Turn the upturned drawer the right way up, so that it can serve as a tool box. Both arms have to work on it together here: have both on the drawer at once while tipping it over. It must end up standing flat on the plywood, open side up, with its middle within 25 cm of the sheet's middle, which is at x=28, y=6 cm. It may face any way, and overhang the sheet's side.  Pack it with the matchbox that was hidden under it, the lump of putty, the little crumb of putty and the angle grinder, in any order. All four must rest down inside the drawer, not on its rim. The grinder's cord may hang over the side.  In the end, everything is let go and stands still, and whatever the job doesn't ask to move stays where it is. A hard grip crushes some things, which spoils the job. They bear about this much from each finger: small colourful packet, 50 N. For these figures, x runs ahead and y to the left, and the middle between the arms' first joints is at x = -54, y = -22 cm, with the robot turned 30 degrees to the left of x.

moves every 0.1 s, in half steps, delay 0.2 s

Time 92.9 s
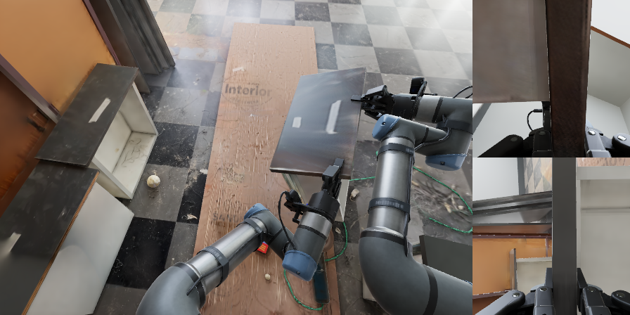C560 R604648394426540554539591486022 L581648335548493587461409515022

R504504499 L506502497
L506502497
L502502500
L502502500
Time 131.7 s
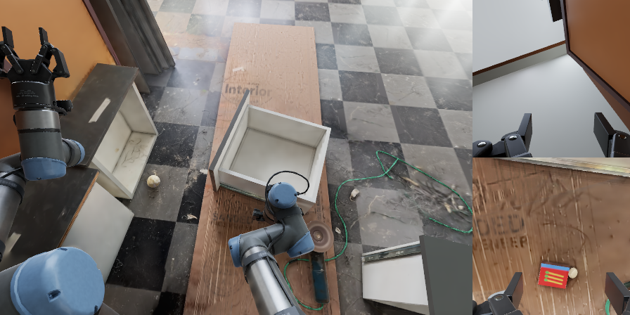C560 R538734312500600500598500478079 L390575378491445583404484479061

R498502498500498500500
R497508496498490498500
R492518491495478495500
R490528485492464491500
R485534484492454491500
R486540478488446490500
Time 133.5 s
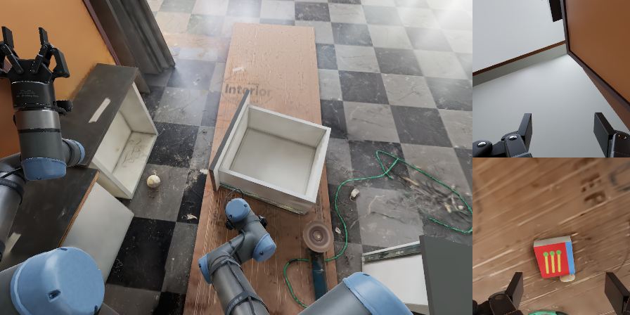C560 R530757299531594486550497587079 L390575378491445583404484479061

R499506494496492499500
R500504498
hold
hold
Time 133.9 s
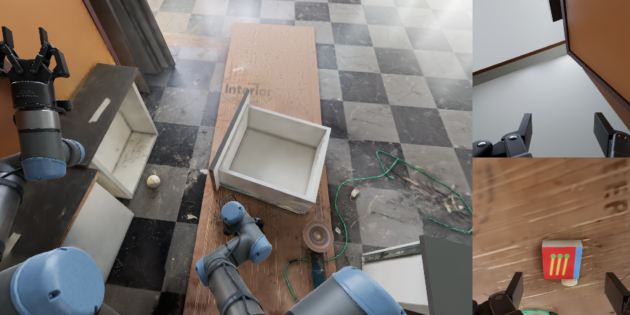C560 R530758297534593485539500592079 L390575378491445583404484479061

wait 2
R504512497500500500491
R510522496500500500491
R513530494502500500491
R513530494
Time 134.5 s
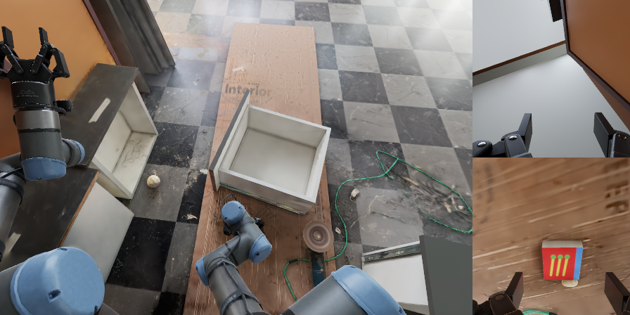C560 R530760297534593485539500592070 L390575378491445583404484479061

R513530494
R510522496
R508516497
R506514497
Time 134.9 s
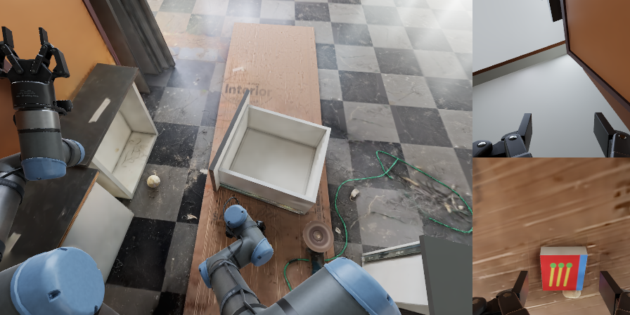C560 R533765296534593486539500592070 L390575378491445583404484479061

R506510497500498498460
R504502497500498498460
R502496500500500500460
R500496500500500500460
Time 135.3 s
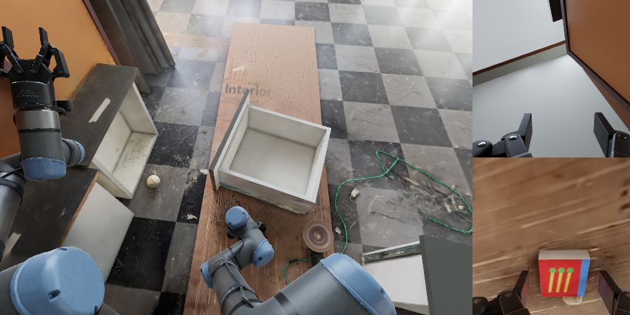C560 R533767296535593486539499592059 L390575378491445583404484479061

R500496500500500500460
R498494500500500500460
R498474502500500500460
R498454502
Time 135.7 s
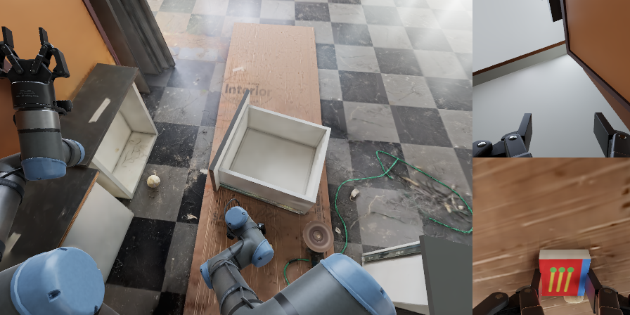C560 R533767296535592486539500592044 L390575378491445583404484479061

R504420510500494500490
R507400519500488502490
R516386538502482502490
R522388549502480500490
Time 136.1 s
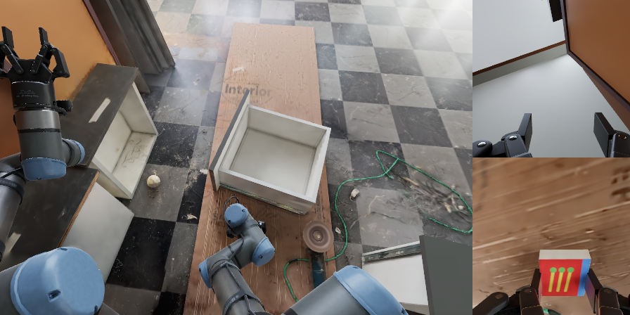C560 R534757296535592486537500593044 L390575378491445583404484479061

R530392562502476500490
R533398568500476500490
R536404575500474500490
R537410579500472500490
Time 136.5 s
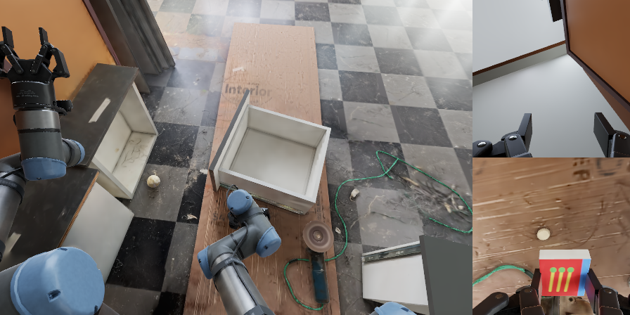C560 R538738305537593491524500597044 L390575378491445583404484479061

R540414585500470500490
R542418586500472500490
R545422588502472500490
R544428586500474500490
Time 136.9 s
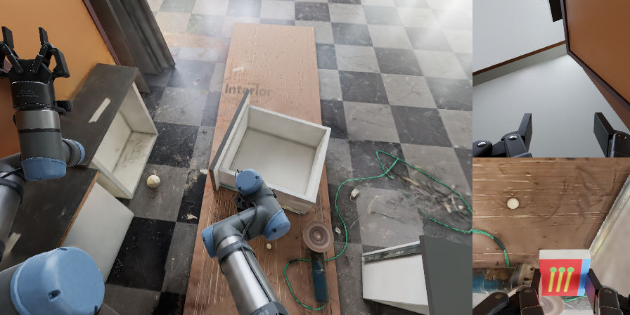C560 R545721320538593498506500600044 L390575378491445583404484479061

R538442575500478500490
R531450566500482500490
R518476536500490500490
R508488515
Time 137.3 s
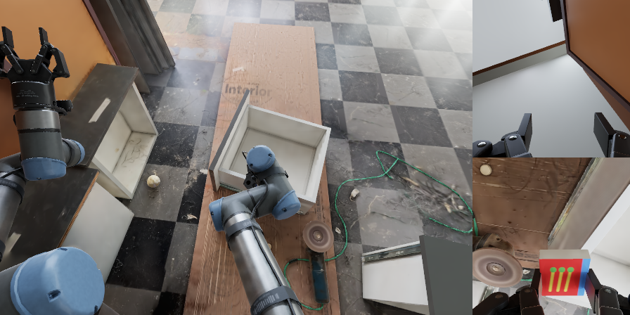C560 R552709335538593504491500600044 L390575378491445583404484479061

hold
hold
R502502512
R505514542
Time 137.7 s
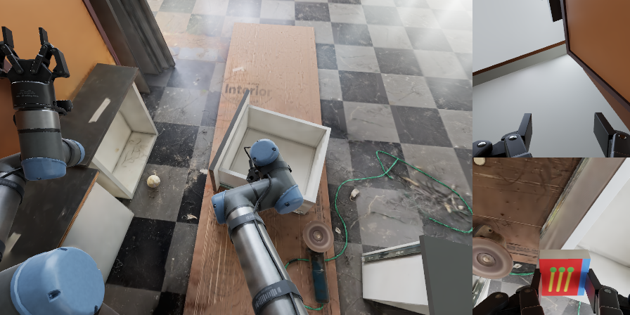C560 R554707338537593505487500599044 L390575378491445583404484479061

R513532583
R524556622
R538580650
R551604666
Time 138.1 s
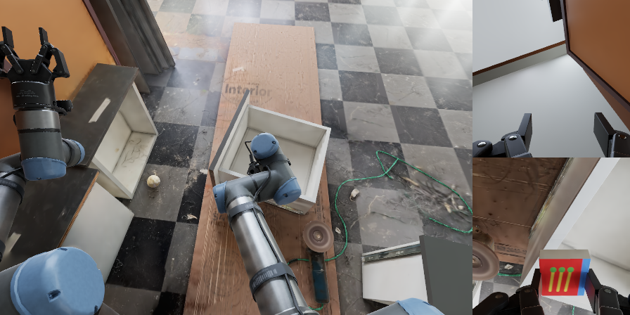C560 R555710348537593505488500599044 L390575378491445583404484479061

R565626666
R577642654
R587652636
R589650611
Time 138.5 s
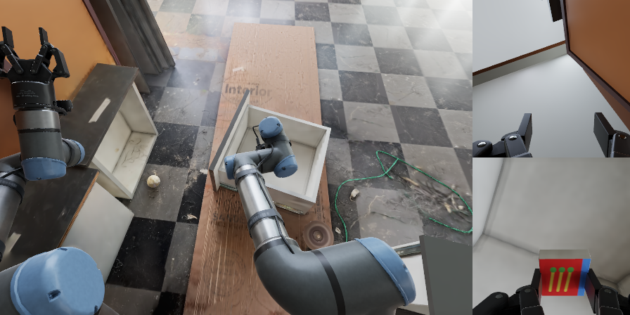C560 R565730377537593505488500599044 L390575378491445583404484479061

R580636584
R566608556
R542570532
R520532513
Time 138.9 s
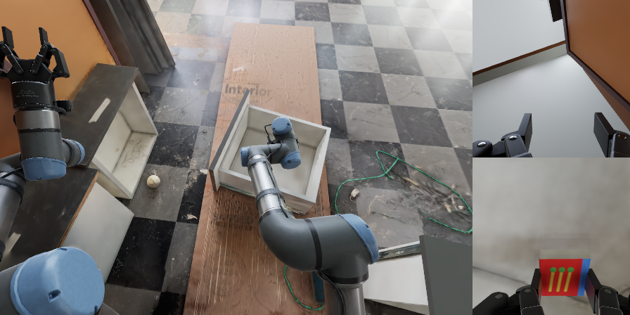C560 R580755396537593505488500599044 L390575378491445583404484479061

R505508503
hold
hold
hold
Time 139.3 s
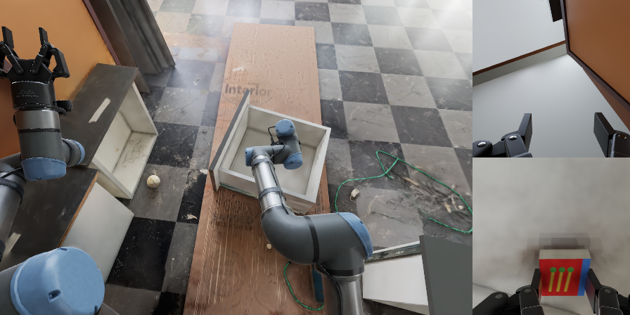C560 R584762399537593505488500599044 L390575378491445583404484479061

R502506502500498500525
R502512502498498500525
R502510500498500500525
R500506500500500502518
R500478498500500502486
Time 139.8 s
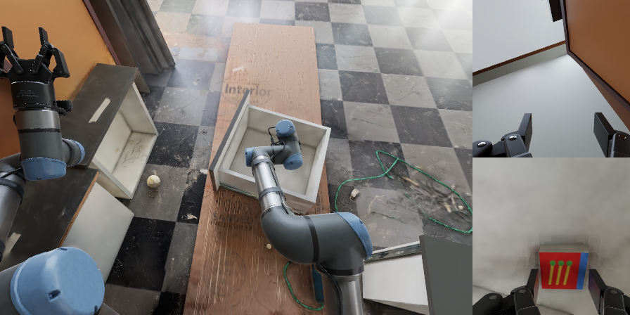C560 R584763399537593504487501599065 L390575378491445583404484479061

R500454498500500500482
R491420479498498502482
R482406462499494504500
R471404436497490509500
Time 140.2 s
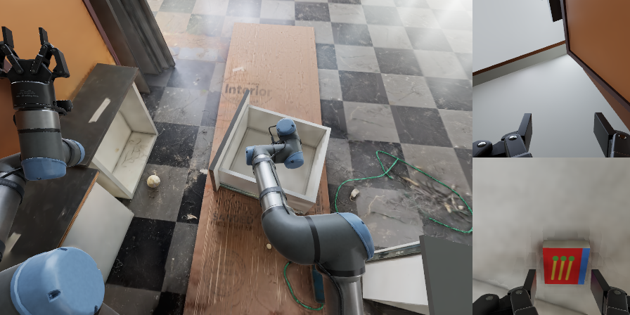C560 R584757398537593504487501599051 L390575378491445583404484479061

R468408428497488509500
R464414417498488511500
R462416417498486511500
R462418413498486512500
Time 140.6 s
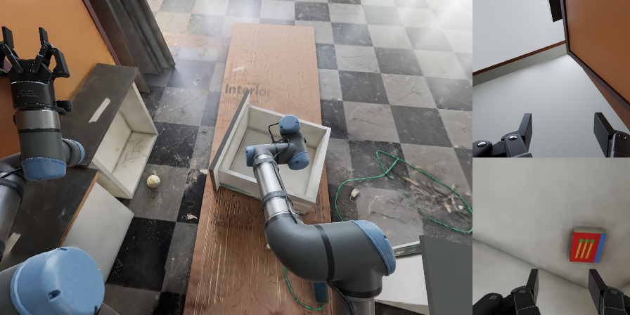C560 R578741386531595504480502598051 L390575378491445583404484479061

R460420413496484513500
R459422411496484513500
R459424411496484513500
R461426407496484513500
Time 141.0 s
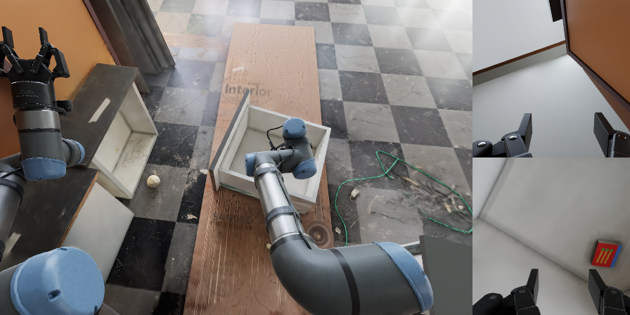C560 R572729372524597505472502596051 L390575378491445583404484479061

R461426407496482513500
R461428407494482515500
R459428407494482515500
R458428405494482515500
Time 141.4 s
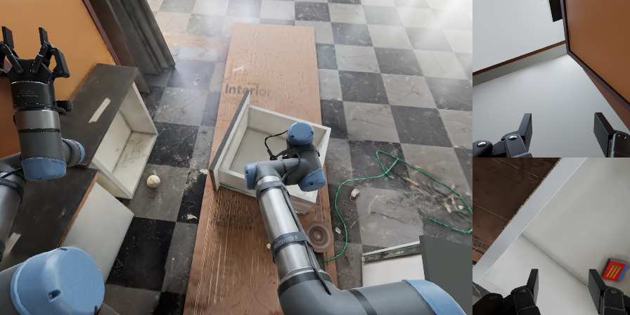C560 R565716355516599504462502592051 L390575378491445583404484479061

R458430405496482513500
R461432409496484513500
R463434411496484513500
R470446424496488511500
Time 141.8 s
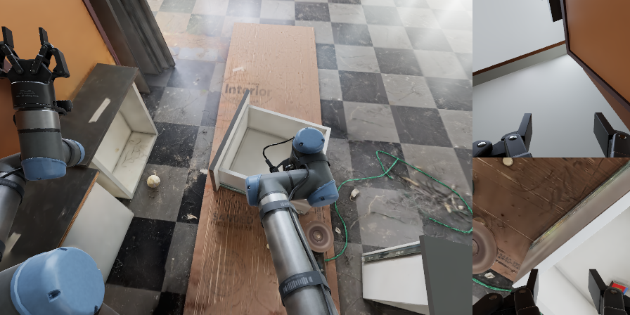C560 R557702336505600501450501587051 L390575378491445583404484479061

R473454435497490509500
R484476466499494504500
R494488485
hold
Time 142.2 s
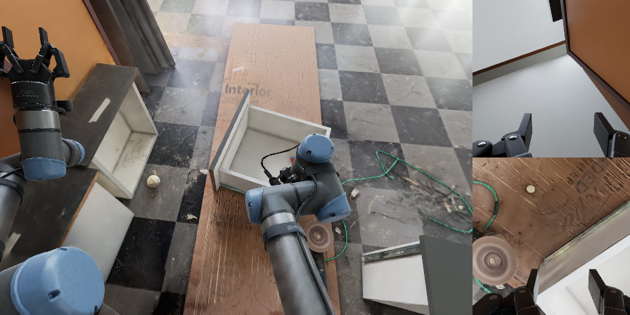C560 R553694325500600500445500584051 L390575378491445583404484479061

hold
R496510499
R489542498
R479584495
R469626487
